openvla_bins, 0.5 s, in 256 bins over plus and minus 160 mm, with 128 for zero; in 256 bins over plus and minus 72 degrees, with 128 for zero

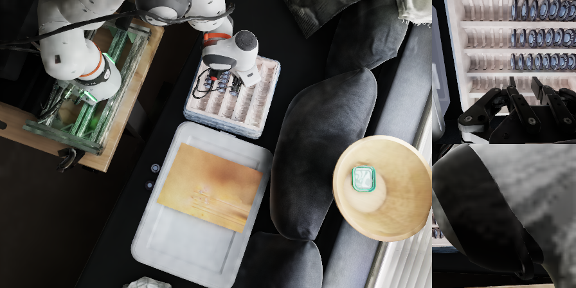R 89 -243 1409, 0 20 98, 31 -93 20, 33. Camera 1200, 0 -22 -98

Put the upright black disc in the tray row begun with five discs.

124 121 86 128 128 128 255
